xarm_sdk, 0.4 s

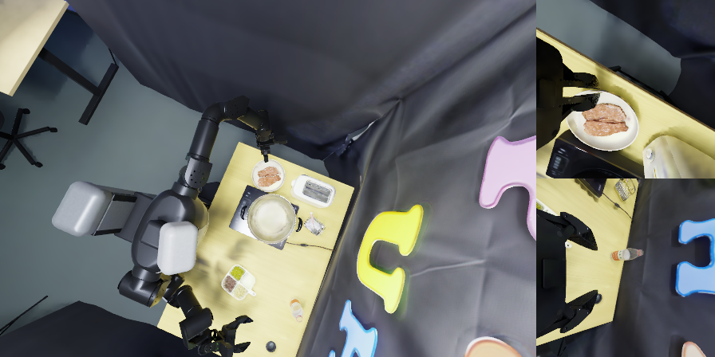R 483 -354 235, 78 18 -60, 24 -97 3, 92. L 198 510 24, 18 -31 -93, 47 -81 35, 8. Camera 337 202 1446, -6 14 -99, 93 38 0
right.set_servo_cartesian([483.4, -354.2, 235.3, 177.3, -53.0, 16.2])
right.set_gripper_position(850)
left.set_servo_cartesian([197.7, 510.1, 24.1, 159.2, 0.1, 30.1])
left.set_gripper_position(77)

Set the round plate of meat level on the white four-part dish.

left.set_servo_cartesian([198.7, 508.3, 29.1, 159.1, 0.1, 30.1])
left.set_gripper_position(0)
